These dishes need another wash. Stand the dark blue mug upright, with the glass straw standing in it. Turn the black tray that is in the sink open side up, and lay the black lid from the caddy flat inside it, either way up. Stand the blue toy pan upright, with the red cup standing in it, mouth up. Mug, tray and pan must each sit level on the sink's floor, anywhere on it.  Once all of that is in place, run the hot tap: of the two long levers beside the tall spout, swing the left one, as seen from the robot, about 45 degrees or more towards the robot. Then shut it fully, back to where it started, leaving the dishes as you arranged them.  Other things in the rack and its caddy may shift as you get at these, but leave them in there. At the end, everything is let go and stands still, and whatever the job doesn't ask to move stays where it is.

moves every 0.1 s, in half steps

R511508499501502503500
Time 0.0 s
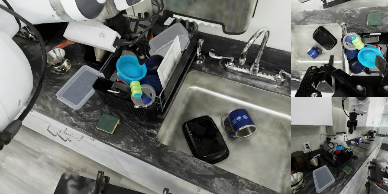C556 R469626368509600497415510551088e437554253

R521516501503504503500
R549538500508510507500
R570558501511514512500
R602586499517522518491
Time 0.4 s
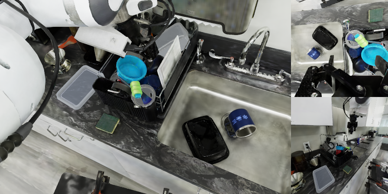C556 R476631369506600500417506556087e438553254

R623604498520524522491
R639618497523528525488
R645624497523528525495
R646624499525530526491
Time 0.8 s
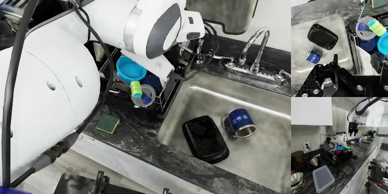C556 R494645368496600509426491567073e442553258

R647624502526530524495
R647624504524530523490
R646624506524528523495
R640622506523526520494
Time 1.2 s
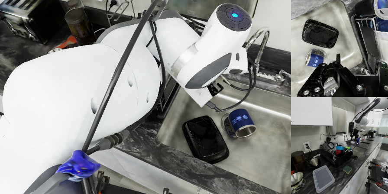C556 R518666367484596524443471577063e453555270

R639620508523526519500
R629620506523524514500
R621620504522522510500
R613622498521520507500
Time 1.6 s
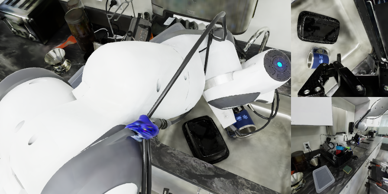C556 R535684365480591538457457580061e465561283

R605620496521520507500
R601620495521520505494
R599620496523520506494
R599622496523520506495
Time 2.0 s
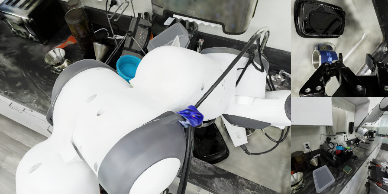C556 R548701362481585549469447579055e477571292

R601622496523520506500
R599620496523520506500
R596618497523518506500
R584602501523516506500
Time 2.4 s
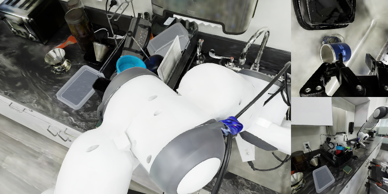C556 R559717359485580558479440577054e490582296

R575588504521512505500
R558562509518508504500
R544542513514506503500
R528520516510504501500
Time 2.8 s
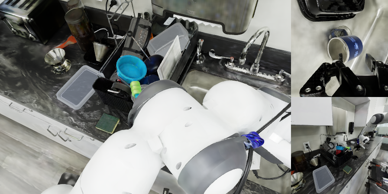C556 R569730358486576564486434574054e500593296

R516504516509500499500
R508496513507500498500
R505492510507498498500
R504494508506500500500
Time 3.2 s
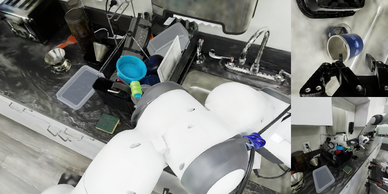C556 R570731359487575565486434574054e501595296

R504494506506498500500
R502496505
hold
hold
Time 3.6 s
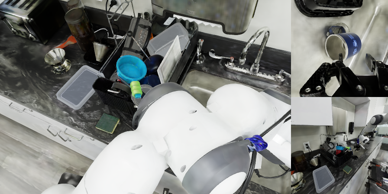C556 R570730359486573567486432572054e501595296

hold
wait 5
R499510508
R498520518500502500500
R496540537
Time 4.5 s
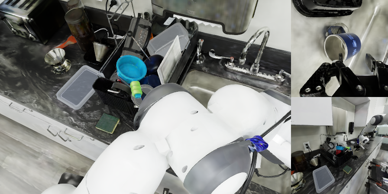C556 R570731361486572568486431571054e502597296

R496558549
R498564550
R502564545495504496500
R504550533493504496500
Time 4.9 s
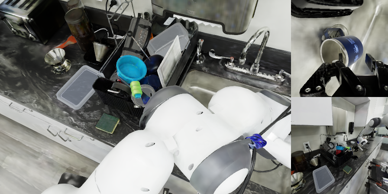C556 R568737367485571569488430570054e504602298

R507536523493502496500
R508522513493502496500
R511512506495502496500
R508508501495504496500
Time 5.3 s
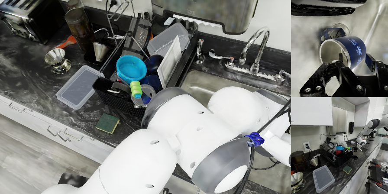C556 R568741370485571568487430570054e504606300

R507506498495504496500
R505506498495504496460
R504508499495502496460
R502506501495502496460
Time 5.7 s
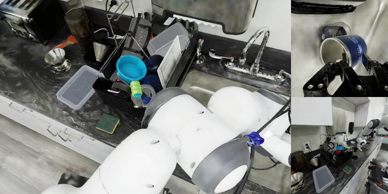C556 R569742370487572568487431571035e504606301

R499504502496500499460
R497502501498500499471
R495512490496500501475
R495520477493500502479
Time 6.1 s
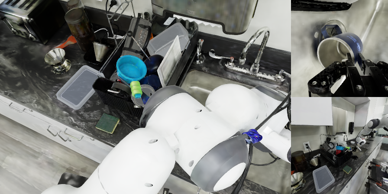C556 R569739374487571569486430570020e504605301

R496524473493502502480
R494518479493502502481
R494512485493502502481
R491496501493502502490
R488480515491502501490
R486462523491502501482
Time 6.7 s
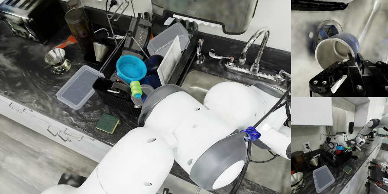C556 R568737377487571570486429569012e503605302

R488450523491502501485
R490452509491502501490
R491454501494502504495
R492458493496502505495
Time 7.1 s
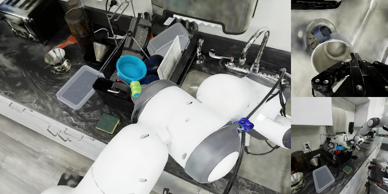C556 R568734382489572568485431571005e500603304

R491464489496500505495
R490470486496500505495
R488474485496500505495
R488474485496500505495
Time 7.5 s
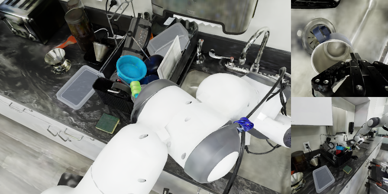C556 R568733382489573568485431571005e500602304

R488474485496500505495
R489474488
R490478492
R491486497
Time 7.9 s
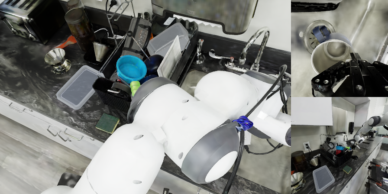C556 R568730380488574567486432572005e499599303

R492496499
R496502501
R499506502
R501504503
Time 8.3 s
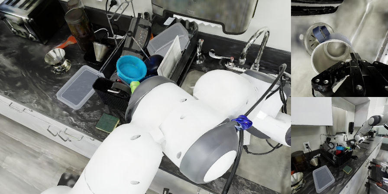C556 R566729380487574567487432572005e498598303

R505504504
R505504504
R505504504
R505504504
R505504504
R505504504
R505504504
R505504504
R505504504
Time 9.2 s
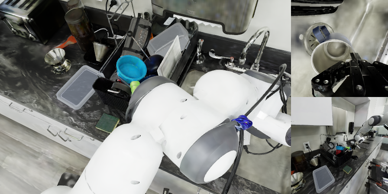C556 R566729380487573567487432572005e498598303

R504502501
R504502501
hold
hold
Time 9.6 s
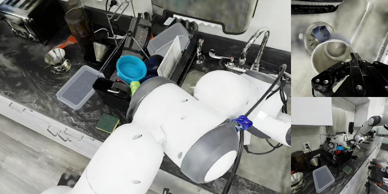C556 R567730380487573567487432572005e499599303

hold
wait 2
R506500496497494497495
R511500493494488494495
R524500485484472484495
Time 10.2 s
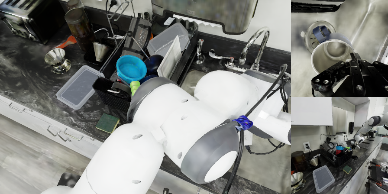C556 R567730380487574566484433573005e499599303

R537500479476458477495
R553504474466442469495
R562506473460434463495
R570514473457428460495
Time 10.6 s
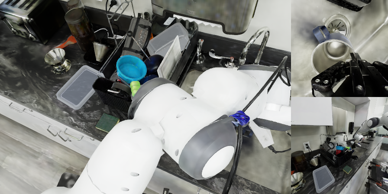C556 R574729374482585550456448573005e499601305

R574520475455424457495
R576530475454418455495
R579536474454414455495
R574544477457418458495
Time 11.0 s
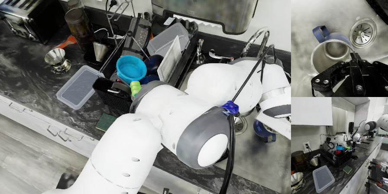C556 R585731367489598518418481554005e498609311

R570548480460424461495
R555552487471440469495
R546552495479452476495
R535544502489470482495
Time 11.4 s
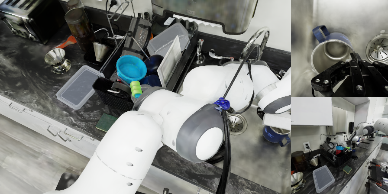C556 R591739364499600500405499531005e497618315

R528536505496480486495
R523522508499488489495
R520516509501490492495
R518516508501492492495
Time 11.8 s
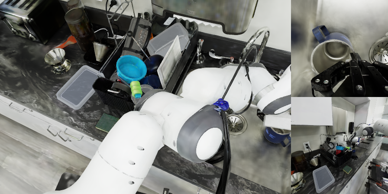C556 R592740364500600498404501528005e497620316

R517516506501492492495
R515516505501492492529
R515514505500494494529
R513514505500494494527
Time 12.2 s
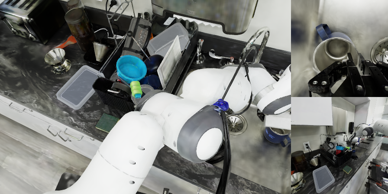C556 R593741364502600498403502526022e497622316

R509510505501496496517
R503508503501496496507
R499504502
R497500503
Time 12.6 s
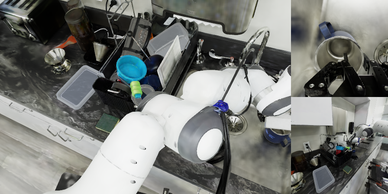C556 R595743364504600499403505524035e497623316

R495498502
R495496502
R496496501
R496496499
R496496499
R496496499
R496496499
R496496499
R496496499
R496496499
R496498499
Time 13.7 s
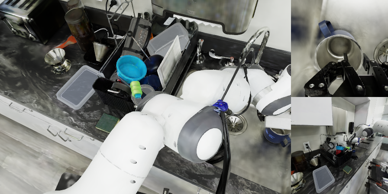C556 R595742365505600499403505524035e497623316

R494498498
R494500498
R496500499
hold
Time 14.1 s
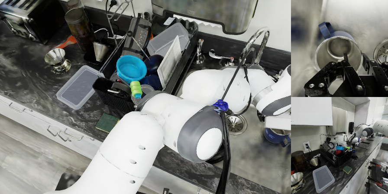C556 R594742364504600499403504524035e497622316

hold
hold
hold
hold
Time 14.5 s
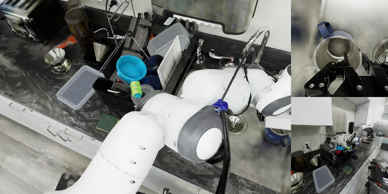C556 R594742364504600499403504524035e497622316

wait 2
R500492500
R500484500
R489470496499502502500
R477458494
R446450484497504508492
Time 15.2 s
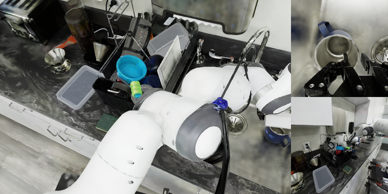C556 R593739365504600499403504525033e496618316

R420444475495506509492
R380448461494510513486
R352452449493512514492
R330460442492516516486
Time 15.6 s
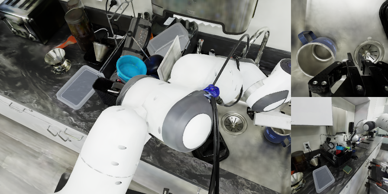C556 R581733363498600498403499526018e491607317

R321466436490518516492
R323476435490520516489
R332482436489520513500
R346492439488520511495
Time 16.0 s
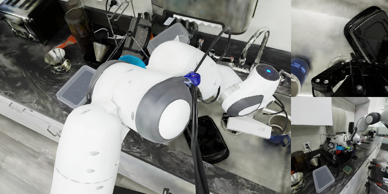C556 R550732354487599493406490532005e479591315

R358498445489522509500
R369504451487522506500
R378510456487520506500
R386512461488520504500
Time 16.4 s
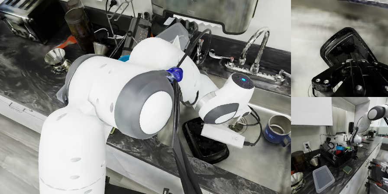C556 R530734347481597488408487538003e472584314

R393512467488520504500
R411510476490520503497
R427506484491518501514
R454502493494516498500
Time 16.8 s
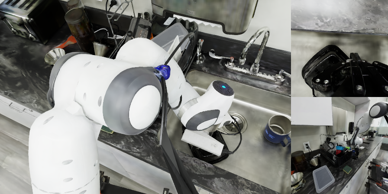C556 R511737341475595482411485544009e467581314

R475498498497514497500
R496494505499512496490
R509492510501512496486
R518492515501510496490
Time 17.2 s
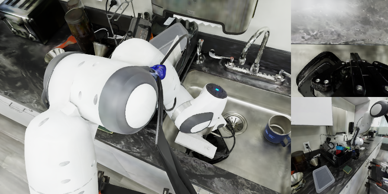C556 R506738339474595481412485545004e465580314

R520492515501510496500
R522492516501510496500
R522492516499510496500
R520494515501508496496
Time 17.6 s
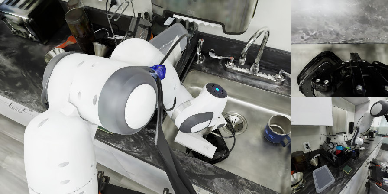C556 R506737340475595482413486547004e465580313

R519496513501504496514
R516498508
R509502503
R506502500498500499491
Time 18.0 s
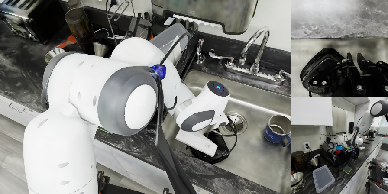C556 R509736342476596483414487549016e465579313

R503504499497500501486
R501504498497500501490
R499504497
R499506496
R499504496
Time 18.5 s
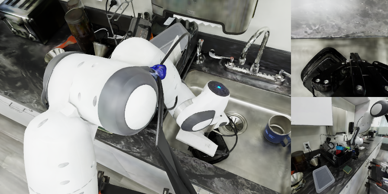C556 R509736342476596484414487549004e465579313

R499504497
hold
hold
hold
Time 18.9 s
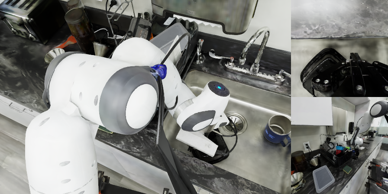C556 R509737341475595483414487549004e465580314

hold
hold
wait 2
R499512497
R497524497
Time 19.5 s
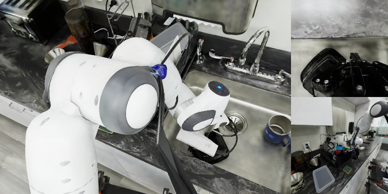C556 R509737341475595482414487549004e466581314

R493552496
R491576497
R494594500
R497602501
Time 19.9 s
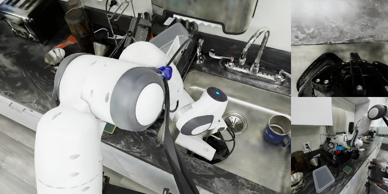C556 R507745339474595480415487550004e468585317

R515586499505498498496
R530568498507496498514
R552542497507496498500
R565524495509496499500
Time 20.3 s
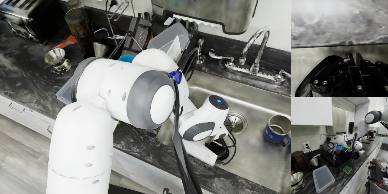C556 R511754337475595480415488551016e473593321

R572512493509496499491
R574508487507496498486
R570506482504496499490
R565502482504494501500
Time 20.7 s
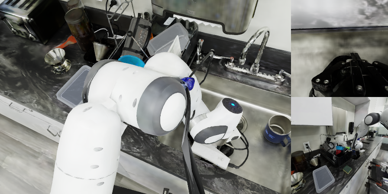C556 R522755335476595482415488552004e478594319

R544470488504494501500
R526438492504494501500
R519416519504494499514
R517402544508496496509
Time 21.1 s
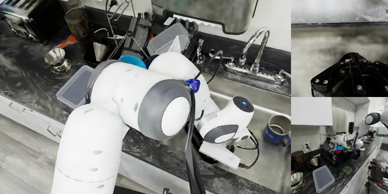C556 R529749334476596482415488551012e479593317

R542420588513500492526
R564446621517504487517
R583474645518508483539
R594496657518508483528
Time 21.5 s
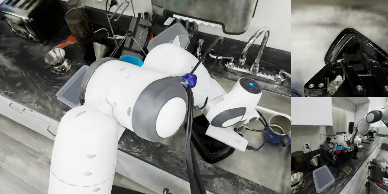C556 R538739348482598490415490551036e478589315

R600512663518510483539
R604522665518510483530
R590526639517510487529
R571528613514508490519
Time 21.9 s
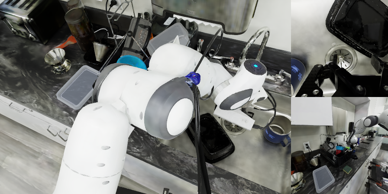C556 R552738370492600498416494554075e481598319

R542524574510506495509
R520520545506504500500
R505514529506502502500
R497510520505502504500
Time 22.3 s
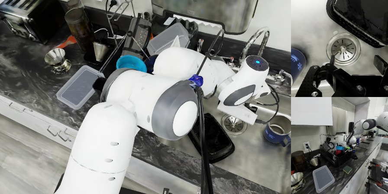C556 R559740377495600501417496555084e483605321

R494508517505502504500
R492506516505500504500
R494506513
R495506509
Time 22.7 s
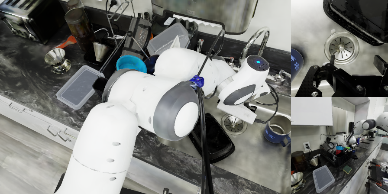C556 R558740379494600502418494556084e484606321

R497504503
hold
hold
hold
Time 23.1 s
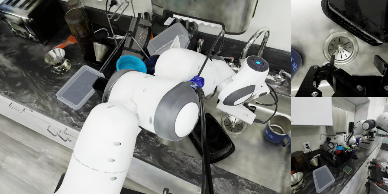C556 R558741379493600503418493556084e484606321

hold
hold
hold
hold
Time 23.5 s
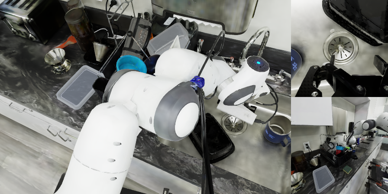C556 R558741379493600503417493555084e484606321

hold
R497510508505502498500
R495522515508502494500
R494544530517504489500
